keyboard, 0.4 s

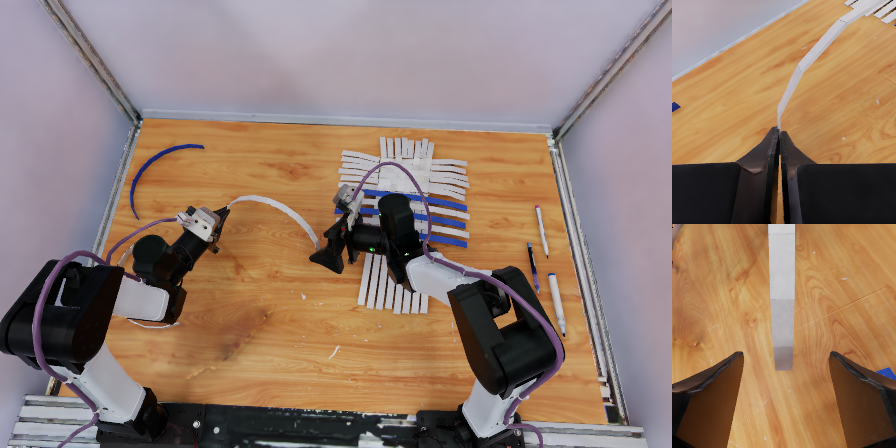R -32 779 304, -92 30 26, 36 35 87, 69. L -246 771 379, 51 7 86, 82 27 -51, 1. Camera 855, 0 91 41, 100 0 0

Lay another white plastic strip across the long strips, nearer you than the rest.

R> a3 f7 s4 x52 L> x1
